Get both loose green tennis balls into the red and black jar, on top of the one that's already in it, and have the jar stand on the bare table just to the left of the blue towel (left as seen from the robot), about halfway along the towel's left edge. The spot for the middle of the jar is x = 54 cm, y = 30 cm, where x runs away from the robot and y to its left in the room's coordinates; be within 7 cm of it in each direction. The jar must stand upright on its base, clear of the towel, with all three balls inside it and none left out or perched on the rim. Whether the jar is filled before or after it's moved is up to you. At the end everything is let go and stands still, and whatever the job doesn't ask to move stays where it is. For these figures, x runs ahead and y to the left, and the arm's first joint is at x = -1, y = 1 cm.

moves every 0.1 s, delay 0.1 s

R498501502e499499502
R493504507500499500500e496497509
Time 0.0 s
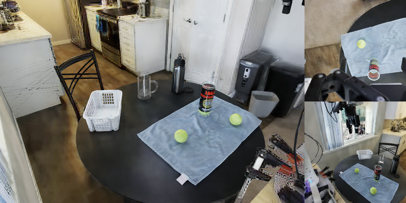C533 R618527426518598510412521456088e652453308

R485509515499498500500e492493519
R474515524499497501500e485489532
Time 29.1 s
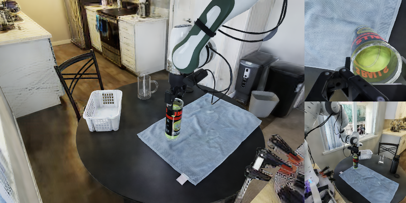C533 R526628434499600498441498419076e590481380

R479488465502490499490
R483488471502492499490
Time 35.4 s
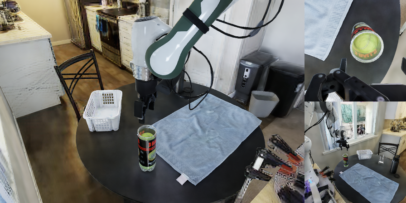C533 R497615396500600500464500407088e583476363

R500502501
R499502501
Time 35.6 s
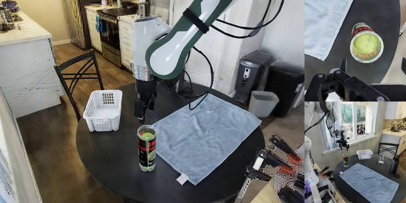C533 R497615396501600500464500407088e583476363

R499502501
R499501501
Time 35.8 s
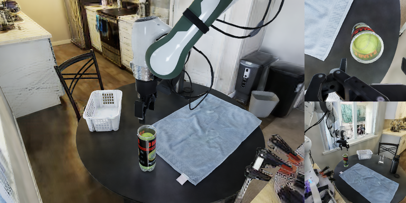C533 R497615396501600500464500407088e583476363

R499501501
R499501501
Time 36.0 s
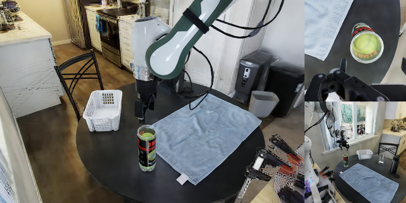C533 R497615396501600500464500407088e583476363

R499501501
R499501501
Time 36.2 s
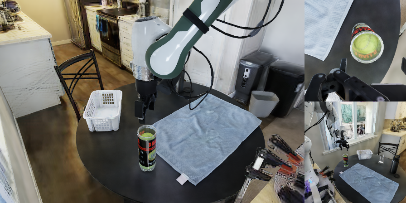C533 R497615396501600500464500407088e583476363

R499501501
R499501501
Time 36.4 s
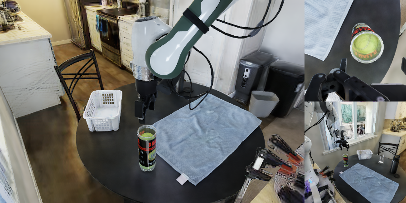C533 R497615396501600500464500407088e583476363

R499501501
R499501501
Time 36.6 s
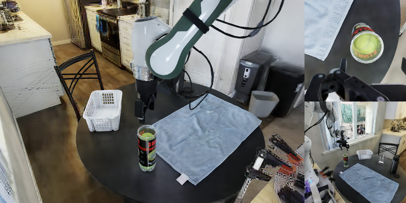C533 R497615396501600500464500407088e583476363

R499501501
R499501501
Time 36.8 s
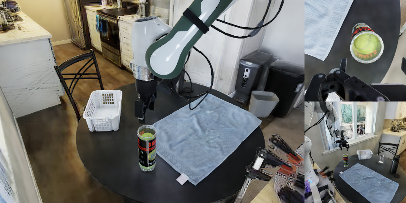C533 R497615396501600500464500407088e583476363

R499501501
R499501500
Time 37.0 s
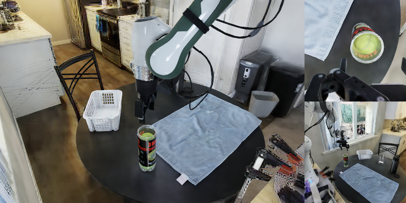C533 R497615396501600500464500407088e583476363

R498501500
done
